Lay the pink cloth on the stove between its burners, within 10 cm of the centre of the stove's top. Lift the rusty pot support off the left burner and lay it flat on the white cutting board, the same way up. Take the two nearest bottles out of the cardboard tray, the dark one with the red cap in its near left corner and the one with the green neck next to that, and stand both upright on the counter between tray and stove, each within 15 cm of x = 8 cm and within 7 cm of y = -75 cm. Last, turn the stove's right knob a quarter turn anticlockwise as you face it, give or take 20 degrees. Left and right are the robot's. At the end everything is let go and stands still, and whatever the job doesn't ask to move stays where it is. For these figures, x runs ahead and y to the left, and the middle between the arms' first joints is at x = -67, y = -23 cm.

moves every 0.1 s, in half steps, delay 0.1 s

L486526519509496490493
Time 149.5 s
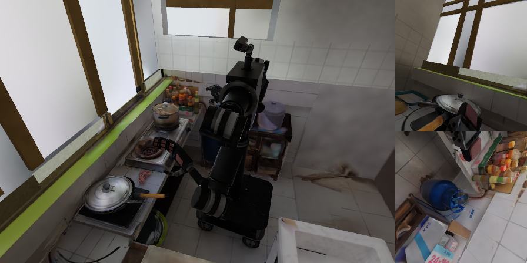C535 R538732707414535537540499592117e637728668 L446732487427561531557579478122e525702391

L471552536519492477493
L459574553528488467500
L449592564533484460500e522576597
L446596570535482460500e523574608
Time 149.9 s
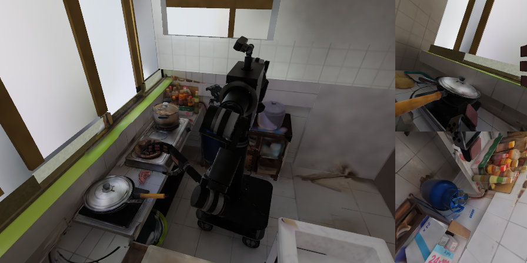C535 R538732707414535537540499592117e637728668 L439745496438569537573568495115e524710401

L447600567535482458500
L445598572535484460500
L445596570535484460500
L445594570535484460500
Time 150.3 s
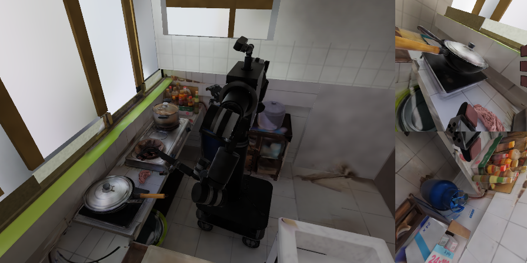C535 R538732707414535537540499592117e637728668 L428767510456575550590539520115e523723423

L444592568535484460500
L456572555528486467500
L467554542519490477500
L483528522511496489500
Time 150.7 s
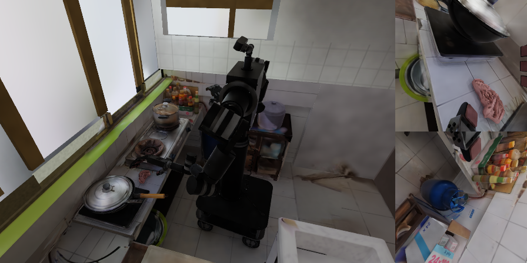C535 R538732707414535537540499592117e637728668 L418785523470572563593508535115e517727440

L493504505
hold
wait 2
L484516509502504504500
L468532517503510507500
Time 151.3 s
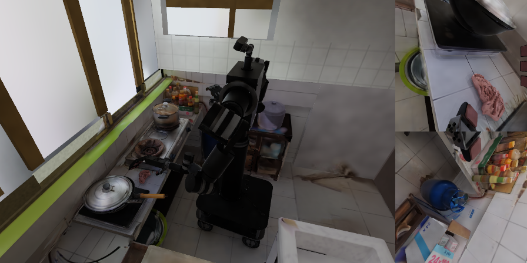C535 R538732707414535537540499592117e637728668 L416788525472570565593504536115e514727445

L465536519499510509500
L466540518499510509500
L474538515500506506500
L480532508500504504500e504504557
